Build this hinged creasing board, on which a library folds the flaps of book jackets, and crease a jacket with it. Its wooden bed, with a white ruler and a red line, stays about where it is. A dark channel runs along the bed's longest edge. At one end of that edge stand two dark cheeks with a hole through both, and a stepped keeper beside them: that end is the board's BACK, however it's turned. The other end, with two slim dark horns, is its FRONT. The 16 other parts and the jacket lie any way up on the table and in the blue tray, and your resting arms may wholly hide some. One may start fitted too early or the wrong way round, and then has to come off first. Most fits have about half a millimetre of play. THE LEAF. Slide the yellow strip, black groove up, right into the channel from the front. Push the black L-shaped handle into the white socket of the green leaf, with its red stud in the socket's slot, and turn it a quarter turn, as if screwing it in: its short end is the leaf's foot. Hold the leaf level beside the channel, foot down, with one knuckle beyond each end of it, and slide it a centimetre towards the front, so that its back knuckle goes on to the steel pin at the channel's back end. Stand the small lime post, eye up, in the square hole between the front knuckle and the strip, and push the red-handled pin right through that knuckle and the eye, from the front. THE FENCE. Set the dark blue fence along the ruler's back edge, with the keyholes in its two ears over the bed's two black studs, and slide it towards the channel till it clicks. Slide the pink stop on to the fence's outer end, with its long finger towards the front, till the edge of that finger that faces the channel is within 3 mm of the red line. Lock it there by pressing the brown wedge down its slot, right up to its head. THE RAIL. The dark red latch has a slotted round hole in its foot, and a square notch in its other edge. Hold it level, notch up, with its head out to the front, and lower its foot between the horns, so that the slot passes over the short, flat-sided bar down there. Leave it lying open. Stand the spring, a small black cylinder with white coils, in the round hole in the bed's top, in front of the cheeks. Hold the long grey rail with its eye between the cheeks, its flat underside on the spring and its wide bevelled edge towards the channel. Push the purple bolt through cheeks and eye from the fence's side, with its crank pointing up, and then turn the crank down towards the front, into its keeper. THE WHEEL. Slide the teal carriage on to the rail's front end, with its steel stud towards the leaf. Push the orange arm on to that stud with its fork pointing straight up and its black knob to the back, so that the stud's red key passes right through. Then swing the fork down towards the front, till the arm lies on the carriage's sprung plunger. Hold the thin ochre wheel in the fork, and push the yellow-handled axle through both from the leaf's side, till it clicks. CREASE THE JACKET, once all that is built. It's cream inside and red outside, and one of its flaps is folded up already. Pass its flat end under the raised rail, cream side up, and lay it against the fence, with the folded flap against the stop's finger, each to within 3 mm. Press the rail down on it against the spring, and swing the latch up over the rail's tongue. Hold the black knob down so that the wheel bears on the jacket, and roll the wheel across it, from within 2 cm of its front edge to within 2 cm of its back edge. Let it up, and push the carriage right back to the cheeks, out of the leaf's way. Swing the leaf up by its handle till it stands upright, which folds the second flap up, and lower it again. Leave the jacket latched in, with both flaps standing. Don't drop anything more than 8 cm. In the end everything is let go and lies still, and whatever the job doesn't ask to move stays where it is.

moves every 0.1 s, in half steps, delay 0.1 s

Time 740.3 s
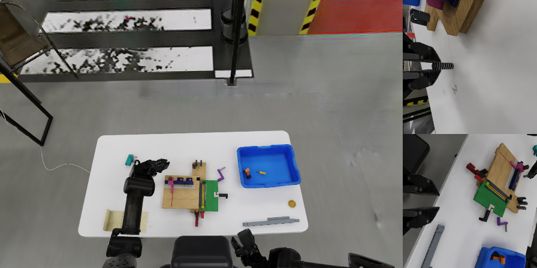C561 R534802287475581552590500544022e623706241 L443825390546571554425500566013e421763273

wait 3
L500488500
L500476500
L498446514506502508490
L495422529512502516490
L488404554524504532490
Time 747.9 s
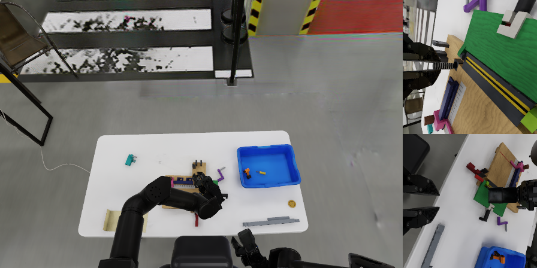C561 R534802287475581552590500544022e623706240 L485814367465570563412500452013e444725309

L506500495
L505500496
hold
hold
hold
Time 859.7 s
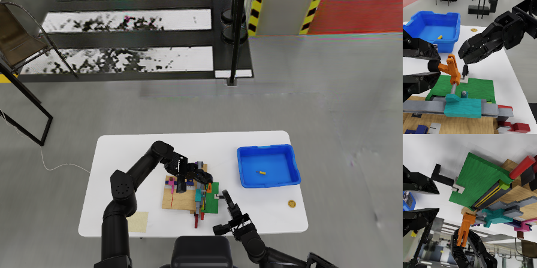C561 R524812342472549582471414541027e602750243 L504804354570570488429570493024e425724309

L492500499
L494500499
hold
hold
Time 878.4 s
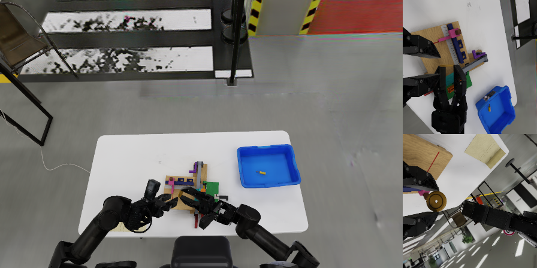C561 R469792337413520545514421560041e587761253 L462781327542578547587480454031e379744248

hold
hold
L507512510
L512524516
L511522512
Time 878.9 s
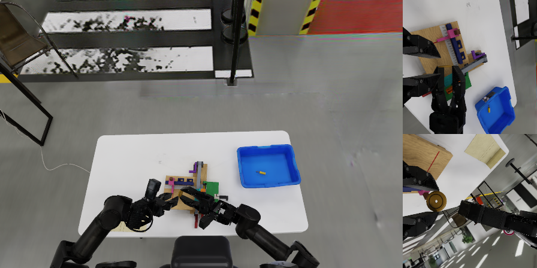C561 R469792337413519546514421560041e586761253 L463783328542578547587481454031e380746249

L510516510
L510514510
L512512509
L509510508
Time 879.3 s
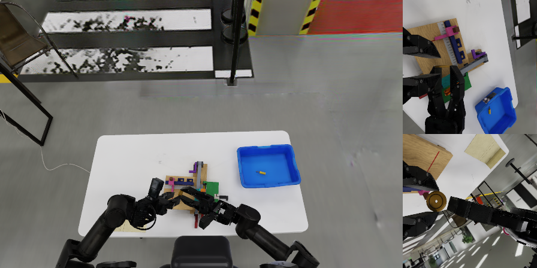C561 R469792337413519546514421560041e586761253 L465787330542578547587480454031e383749250

L506510508e500498503
L508512507e498498501
L506512508
L506506505
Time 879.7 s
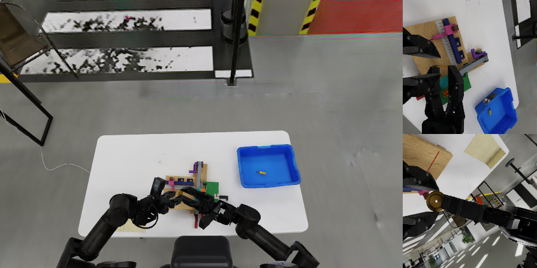C561 R469792337413519546514421560041e586761253 L466789332542578547587480454031e384749251

L502500503
hold
hold
hold
L501500502502500499469
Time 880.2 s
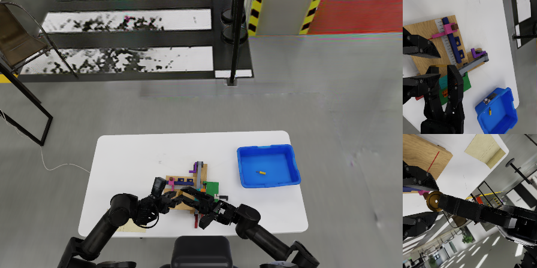C561 R469792337413519546514421560041e586761253 L467790332542578547587480454031e384750251

L501500502502500499469
L500500500500500500478
hold
hold
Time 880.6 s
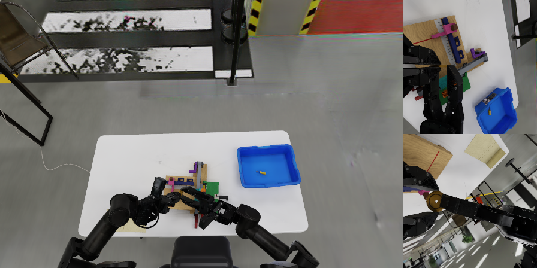C561 R469792337413519546514421560041e586761253 L467790333542577547587480454004e384750251

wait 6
R500500500500500500514
R500500500500500500510
R500500500500500500509
hold
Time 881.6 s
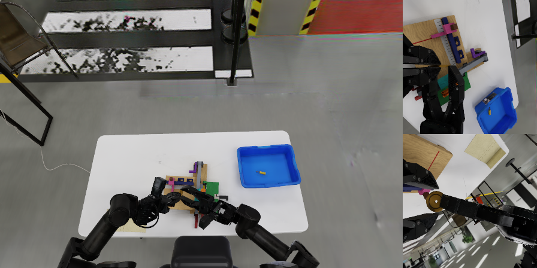C561 R469792337413519546514421560049e586761253 L467790333543577547586480454004e384750251

hold
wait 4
R509498496
R517496492
R528494487
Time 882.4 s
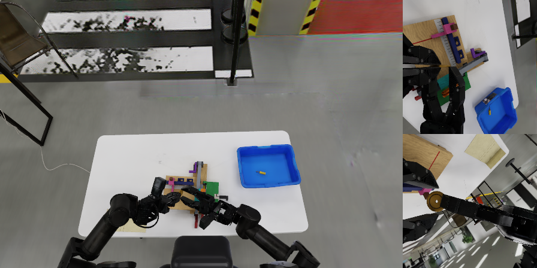C561 R470792337413520546514421560050e588761252 L467790333543577547586480454004e384750251

R534490482
R539490478
R540490477
R525494486
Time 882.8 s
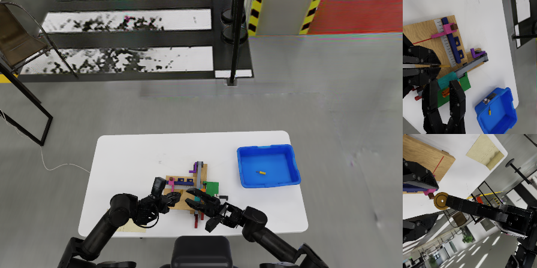C561 R477790333413519546514421560050e593758249 L467790333543577547587480454004e384750251

R509498496
hold
hold
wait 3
R522490509494504495489
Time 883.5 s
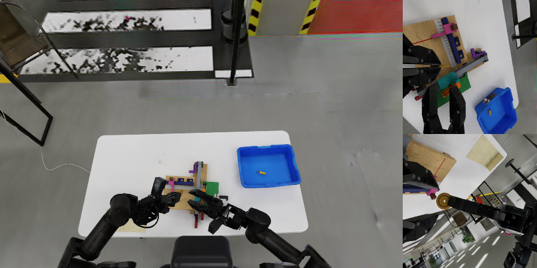C561 R479790332413519546514421560050e596755248 L467790333543577547587480454004e384750251

R542482519487508490489
R582472538479514479491
R610470549470518470500
R626474557467520467500
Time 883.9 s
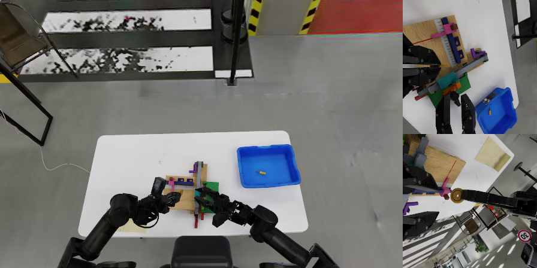C561 R491788337420536548510429570040e602750248 L467790333543577547587480454004e384750251

R628482559469522469500
R630496562467522467500
R628504563467522467500
R629508568467522467500
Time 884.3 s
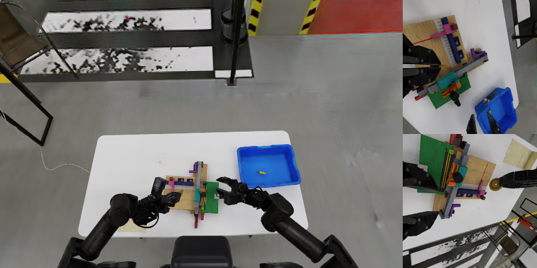C561 R517788347439566544507449586040e609740253 L467790333543577547587480454004e384750251

R629512568467522467500
R627518565467522467500
R623524563469522469500
R620534562469522469500
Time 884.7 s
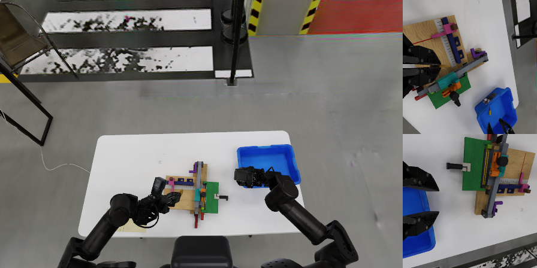C561 R544793359464588532511470595040e607735266 L467790333543577547587480454004e384750251

R620542562466522468500
R615554559467520470500
R612560555468520471500
R593568543473516475500
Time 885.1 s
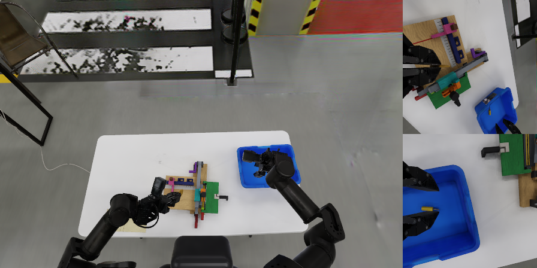C561 R568803370488598513520490597040e599733281 L467790333543577547587480454004e384750251

R575568536480514480500
R539550518487508490500
R515528506495504496500
R501510504
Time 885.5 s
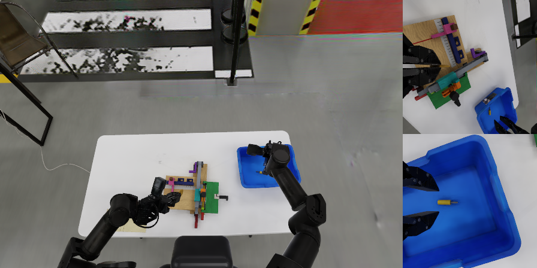C561 R580815375499600501527499596040e589732292 L467790333543577547587480454004e384750251

hold
hold
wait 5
R500524500
R500542500
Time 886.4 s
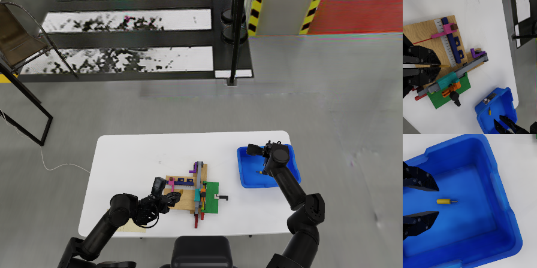C561 R580816376499600501527499596040e587733293 L467790333543577547587480454004e384750251

R499548496
R501542494
R499528496
R501522494
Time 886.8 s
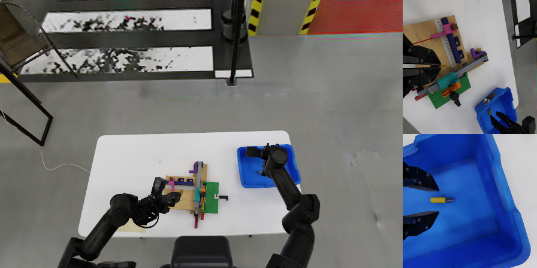C561 R580823376499600501527499596040e583735294 L467790333543577547587480454004e384750251

R500522497
R501522494
R501520494
R500518497
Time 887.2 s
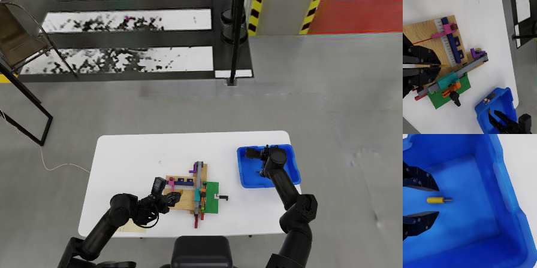C561 R580827376499600501527499596040e581735295 L467790333543577547587480454004e384750251

R499518496
R500516497
R500512497
R500506497
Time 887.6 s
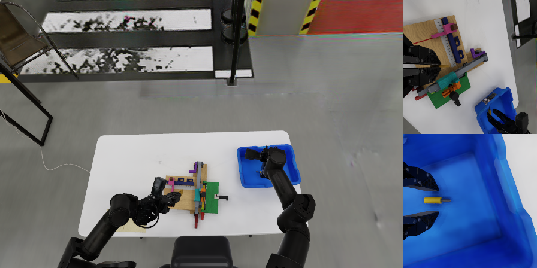C561 R580830376499600501527499596040e580736295 L467790333543577547587480454004e384750251

hold
hold
hold
R500502497500500500460
R500502497500500500460
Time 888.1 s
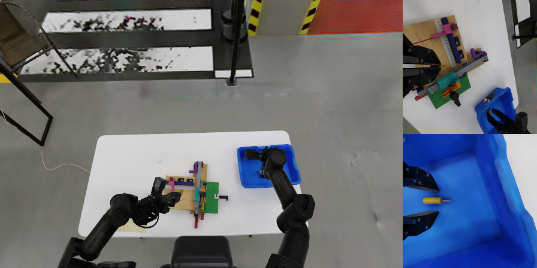C561 R580830376499600501527499596035e579736295 L467790333543577547587480454004e384750251

R502500499500500500470
R504500499499502498489
R503500500500502500488
R502500499500500500488
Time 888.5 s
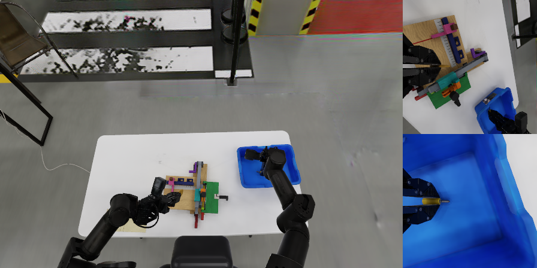C561 R580830376499600501527499596012e579736295 L467790333543577547587480454004e384750251

hold
hold
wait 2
R500488500
R500476500
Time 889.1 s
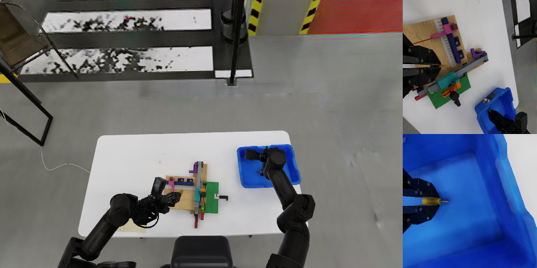C561 R580830375499600501527500596012e580736295 L467790333543577547587480454004e384750251

R497444500
R493416498502498499490
R481390492504492499490
R471374485506490498490
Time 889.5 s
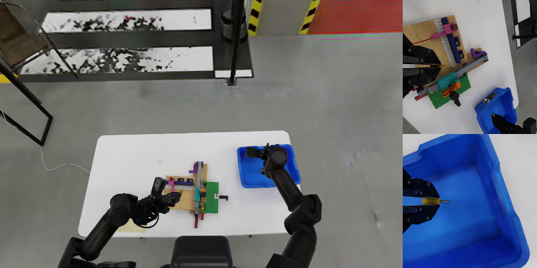C561 R579818373500600500527500596012e587734292 L467790333543577547587480454004e384750251

R452384463507486500490
R436400446507480500490
R427450417503478500490
R421492399500476500490
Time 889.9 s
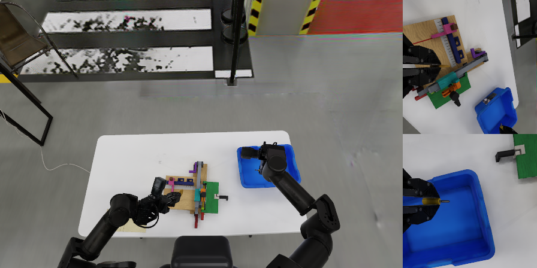C561 R569797365500600503517497598012e598729286 L467790333543577547587480454004e384750251

R431546392496478501490
R438574399496482501490e515520466
R456602413494488499490e504528469
R466614425494488499490
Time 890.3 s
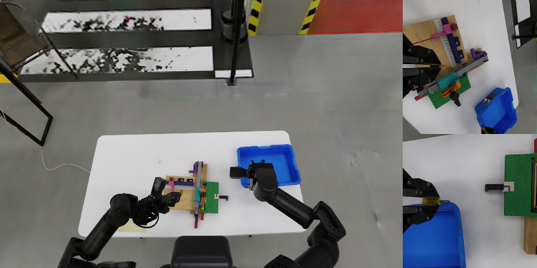C561 R556806346500600503504497600012e602732278 L467790333543577547587480454004e384750251

R478610444496492501490
R484598459496496501490
R494564479
R497538490
